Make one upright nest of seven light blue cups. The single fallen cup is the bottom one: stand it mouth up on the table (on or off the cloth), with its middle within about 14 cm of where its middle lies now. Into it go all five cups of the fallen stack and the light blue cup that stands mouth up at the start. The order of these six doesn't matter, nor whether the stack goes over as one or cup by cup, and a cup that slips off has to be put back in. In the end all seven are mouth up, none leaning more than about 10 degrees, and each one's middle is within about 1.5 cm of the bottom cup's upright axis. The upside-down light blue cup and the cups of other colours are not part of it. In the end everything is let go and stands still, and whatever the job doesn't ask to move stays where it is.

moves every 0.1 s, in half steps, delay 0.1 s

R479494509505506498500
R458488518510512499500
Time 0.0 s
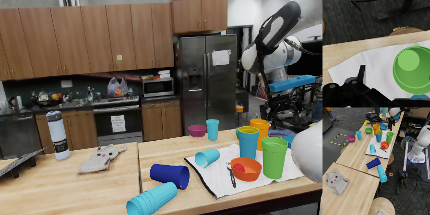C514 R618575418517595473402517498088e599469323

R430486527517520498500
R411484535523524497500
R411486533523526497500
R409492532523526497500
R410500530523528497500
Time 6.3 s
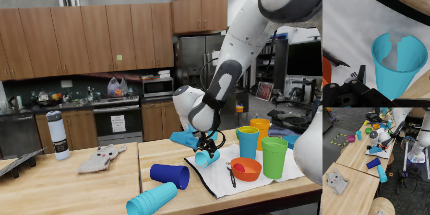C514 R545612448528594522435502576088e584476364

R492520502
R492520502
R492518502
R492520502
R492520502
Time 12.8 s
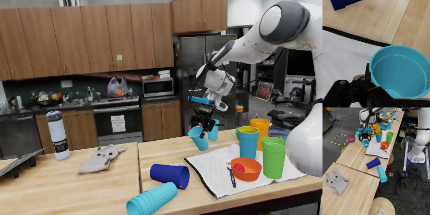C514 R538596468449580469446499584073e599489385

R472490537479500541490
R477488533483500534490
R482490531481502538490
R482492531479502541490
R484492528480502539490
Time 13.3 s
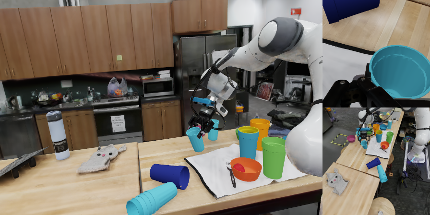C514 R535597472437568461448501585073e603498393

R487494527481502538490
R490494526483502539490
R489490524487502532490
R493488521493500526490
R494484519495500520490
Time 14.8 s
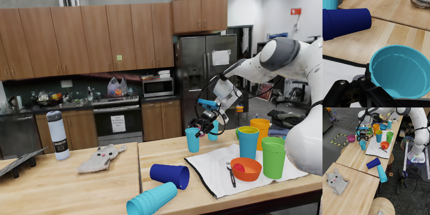C514 R533597476424547456449499586073e609510401

hold
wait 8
R502502497
R502502497
R502504497
R500504496
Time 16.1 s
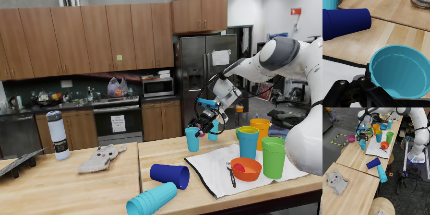C514 R533596476424548456449498586073e609510401

R500502496
hold
hold
hold
hold
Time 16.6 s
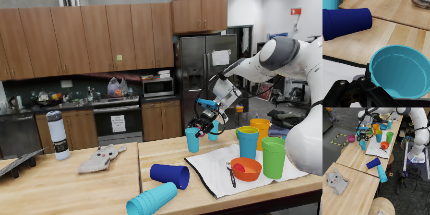C514 R533597475425548455449499586073e609510401

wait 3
R501506503
R501512503
R501518503
R499520502
R498524503503500502490
R495526504
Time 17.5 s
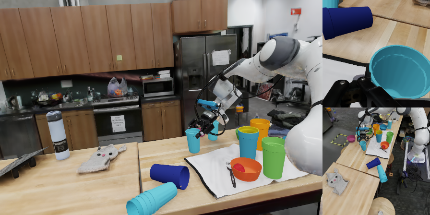C514 R534598475425549456449500586073e609510401

R495526504
R495528504504498505490
R495528504506498506490
R494530506506498506490
R494530506506498506490
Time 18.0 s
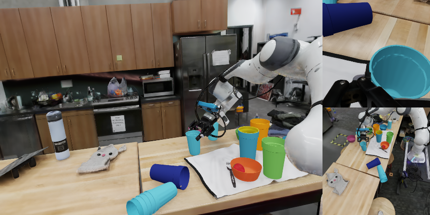C514 R534601475425549457450499587073e609510401

R493530508506498506490
R500500500500500500490
hold
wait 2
R500500500500500500515
R500500500500500500515
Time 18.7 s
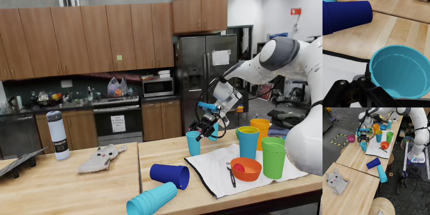C514 R534601475425549457450499587073e609510401

R500500500500500500515
R498500499500500500510
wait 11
R515490511
R529480518
R551466531504498497500
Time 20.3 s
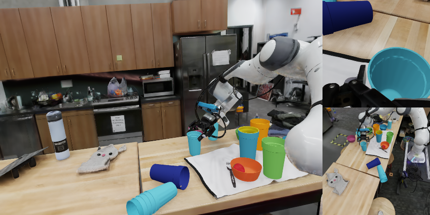C514 R534601475425550457450499587088e609510401

R566450542506496494500
R575444546511492485500
R576444549516490475500
R569448552521488466500
R562454553524486461500
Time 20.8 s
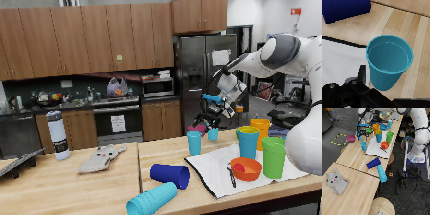C514 R545593483429559461449496586088e609507399

R556462556526484457500
R554470560527484456500
R554478567527484456500
R557486571528484454500
R558496576528486454500
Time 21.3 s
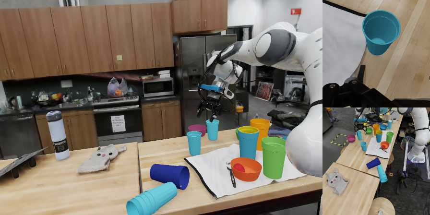C514 R555585494451582470441494581088e603503397

R558502581529488457500
R557512582529488457500
R555520579528488458500
R541524562520492468500
R534532554517492473500
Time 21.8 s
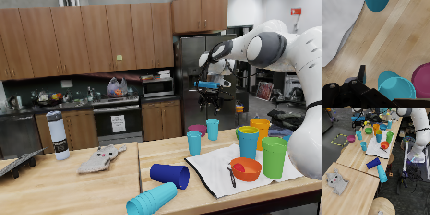C514 R564582507479597486433496574088e597504398

R533536548514494476500
R533538544513494477500
R529538539511494481500
R522536531506496485500
R518536526505496487500
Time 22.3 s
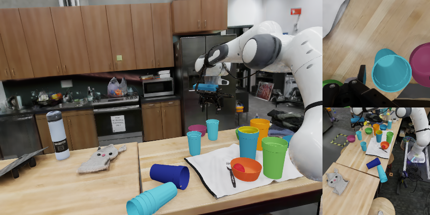C514 R568584513490599495431497572088e594504398

R517538523505496487500
R517538523505496487500
R518540521505498487500
R517540519504498489500
R513538514501498489500
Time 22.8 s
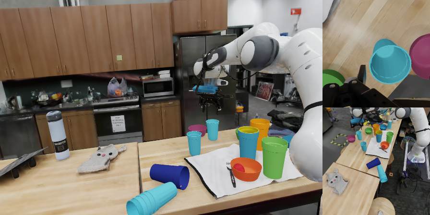C514 R570586517496600499429498571088e593505399

R511534509499498493500
R509532505498498495500
R509530505
R509528505
R507530504
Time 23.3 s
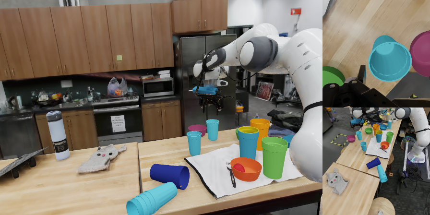C514 R571587517498600500429498570088e592505399

R505526503
R503518504
R500508504
R497498505
R497492505
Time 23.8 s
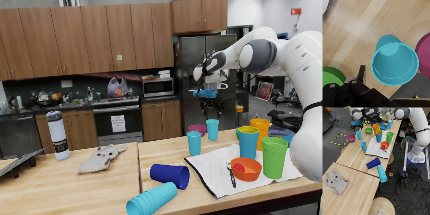C514 R572591517500600499429501570088e592507400

R496492503
R497496501
hold
R500502496
R502502497
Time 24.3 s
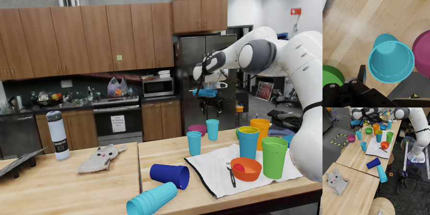C514 R572590518500600500429500570088e592507400

R502502497
R502500497
hold
hold
hold
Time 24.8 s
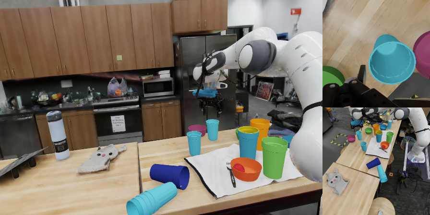C514 R572590518500600500429500570088e592507400

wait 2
R501504498
R503510499
R503516499
R504522500
R503520502
R502520501
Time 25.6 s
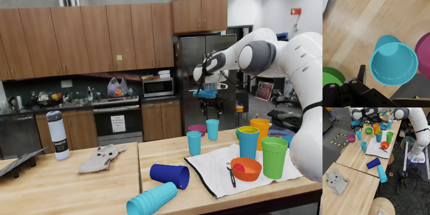C514 R572592518500600499429501570088e592508401

R501520503
R500518504
R500520504
R500522504
R500522504
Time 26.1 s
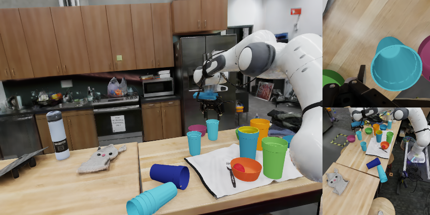C514 R572595517500600498429502570088e592509401

R500522504
R501524503
R501522503
R502522501
R504522500
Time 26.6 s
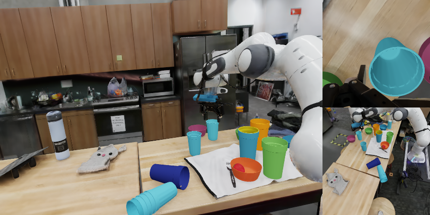C514 R572598518500600498429501570088e592510402

R505516498
R505512498
R503508499
R503504499
R503504499
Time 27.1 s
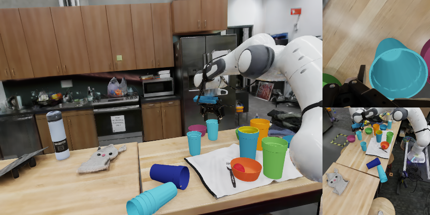C514 R572600518499600498429501570088e593511402

R502504497
R503500495
R504496493
R506492494
R505492496
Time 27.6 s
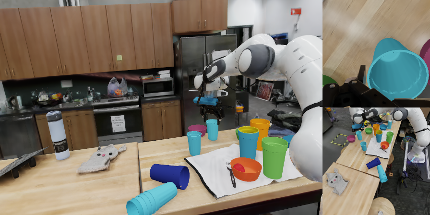C514 R572601518499600499429500570088e593510402

R502494497
hold
hold
R499504502
R498502503
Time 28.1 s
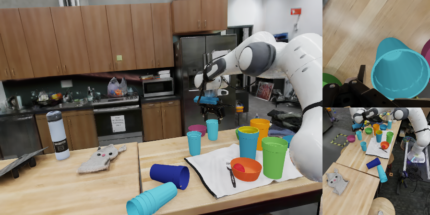C514 R573600517500600499429500570088e593509401

R498502503
R498502503
R498502503
R498502503
R498502503
R498502503
R498502503
R498502503
R498502503
R498502503
R498502503500500500460
R498502503500500500460
R498500503500500500460
R498500503500500500460
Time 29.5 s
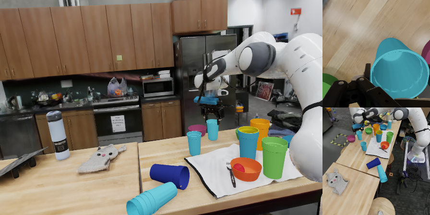C514 R573600517500600499429500570074e593509401

R498500503500500500460
R499500502500502500460
R499500502500502500460
hold
hold
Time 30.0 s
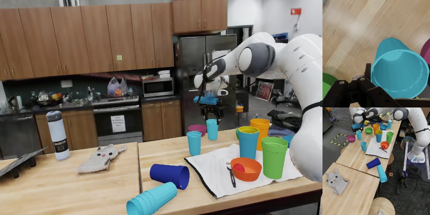C514 R573600518500600500429500570074e593509401

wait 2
R499480497
R497458496
R492422489498506499490
R489390478498508499490
R478368458498512499490
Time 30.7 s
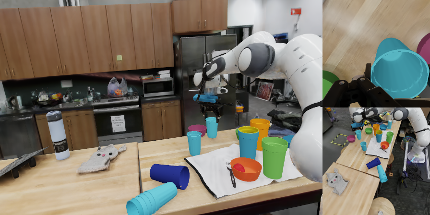C514 R572596519500600501430499571074e592508401

R469356441497514498490
R455364417497516496490
R445378402497518496490
R445408394497516496490
R450434389495514497490
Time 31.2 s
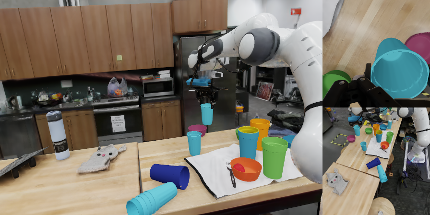C514 R563572512500600502437498577074e589498394

R457452389495512497490
R460466388495512497490
R459474390496512495490
R455478388497512496490
R453486391499512497490
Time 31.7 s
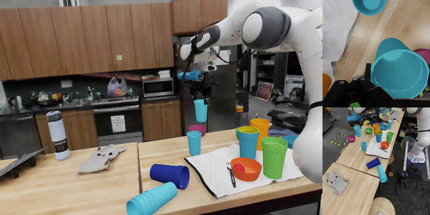C514 R552563498501600500443500582074e586488383

R455494399499510497490
R463500411501508498490
R472502423501506498490
R483502440
R488504448
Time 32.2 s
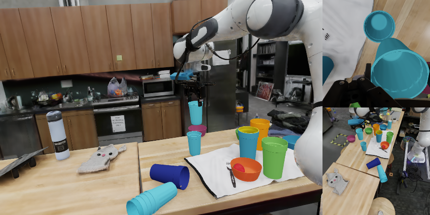C514 R543562486502600499448502585074e585482375

R489504455
R489506457
R488504459
R490504460502502501490
R489502462
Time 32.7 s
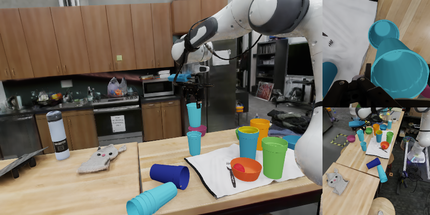C514 R540564481502600499449502586074e585480372

R491502463
R494500467
R496498470
R499498474
R499498477
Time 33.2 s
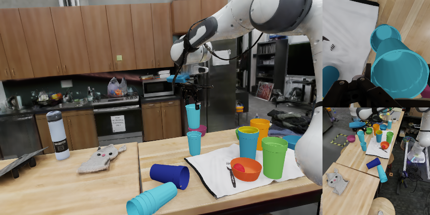C514 R538564479502600499450502586074e584479370

R501498478
R503500483
R506502490
R505504498
R503504502
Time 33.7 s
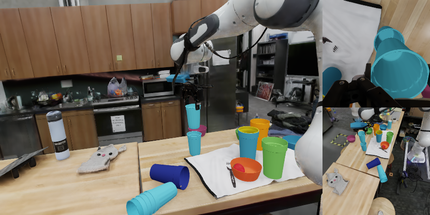C514 R538563476502600500449501586074e585478367

R502502505
R497502505
R497500505
R495500504
R497500505
R497500505
R497500505
R497500505
R497500505
R497500505
R498500503
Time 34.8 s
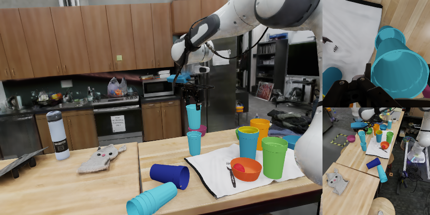C514 R539564476502600500450501586074e585478367

hold
hold
hold
hold
hold
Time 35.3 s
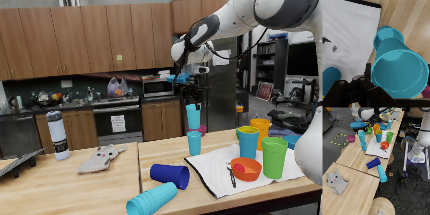C514 R538564476502600500450501586074e585478368

hold
R498508499
R496518500
R493534501497500496490
R490548501
R492564502
R494576503
R499588502
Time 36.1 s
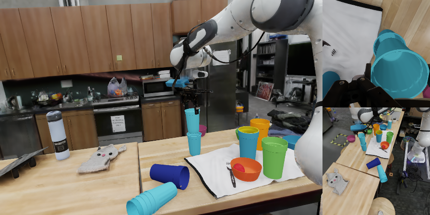C514 R537570476502600497449503586074e584480370

R505592498
R509570496503502495490
R510562494505502496490
R511552497505502496490
R512548495506502494490
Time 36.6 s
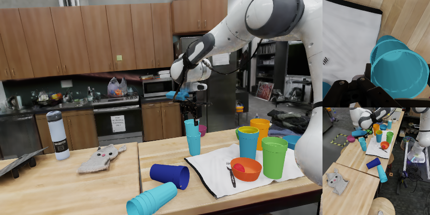C514 R536585476501600496448504585074e583482375

R514544496506504494490
R514532496506504494490
R511526497506504494490
R511522497506502494490
R511522497506502494490
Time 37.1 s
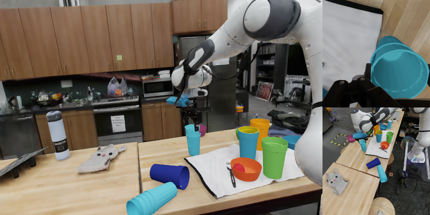C514 R536591476501600496448504585074e583484376

R511524497505502496490
R511526497505504496490
R511526497505504496490
R511520497506504494490
R509514496506502494490
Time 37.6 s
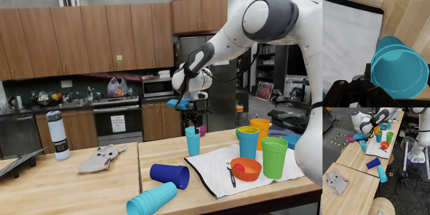C514 R536595476501600496448504585074e583484377

R509508496506502494490
R509504496506502494490
R509504496505504496490
R511504497505504496490
R509502496505502496490
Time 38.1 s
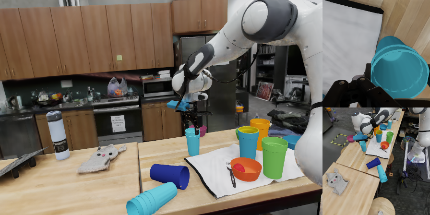C514 R536596476502600496449504586074e583485378

R507498495
R506496494
R506496494
R505496496
R504496497
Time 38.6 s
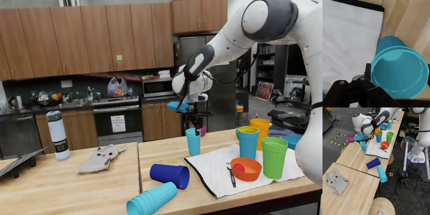C514 R537596476503600498449503586074e582484377

R499498502
R494502503
R493504505499500502514
R493504505499500502514
R494504506499500502514
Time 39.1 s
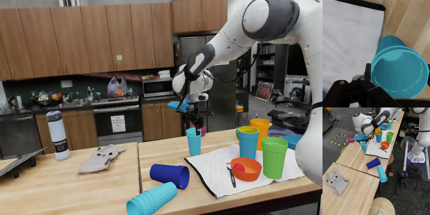C514 R537596475503600498449503586076e583484376

R494504506497500501508
R495504504
R495504504
R495504504
R495504504
R494504506
R495502504
R495502502
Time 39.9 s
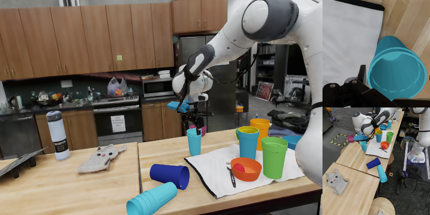C514 R537596476503600498449503586087e582484377

hold
R497498496
R497498496
R499498497
hold
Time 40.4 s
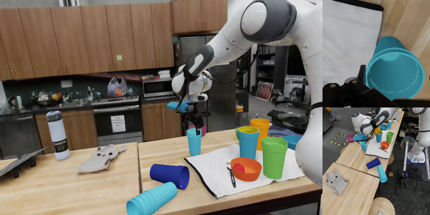C514 R537597476504600497449504586087e582485378

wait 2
R499478497
R497458496
R488436477503496499500
R478420458505494496500
R467430431507494495500
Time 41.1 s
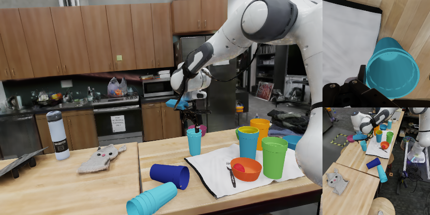C514 R535592476503600497449504586087e582484376

R464448413508494493500
R466468401507494492500
R471486397508496491500
R476496399510496490500
R479502403510496490500
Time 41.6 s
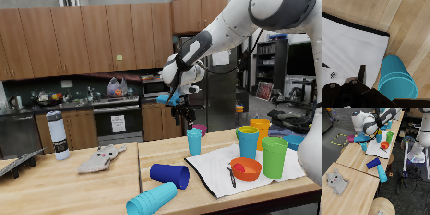C514 R523584460506600499445504583087e581478366

R488504427511496492500
R488506431513496493500
R485508429516496493500
R479510422516496493500
R483508436515496494500
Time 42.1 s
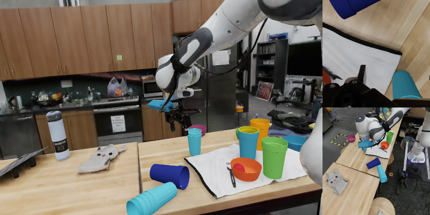C514 R518585447510600501443505582087e580475359

R481508432515496494500
R481510432515496494500
R476512425515496494500
R481510439514496496500
R481510436514496496500
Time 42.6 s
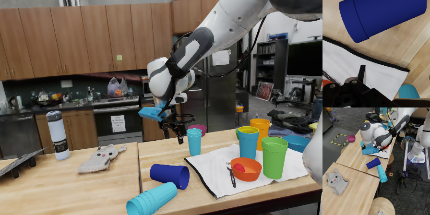C514 R511587433513599504440505580087e579473353

R479512435514494496500
R474516428515494494500
R479512443514496496500
R477514439514496496500
R477516439515494497500
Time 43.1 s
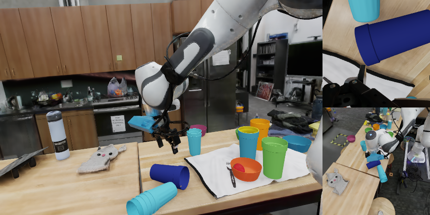C514 R504590420517598507438505578087e578473350

R472518432515494497500
R478516444513494498500
R476516441513494498500
R474520440513494498500
R469524432514494496500
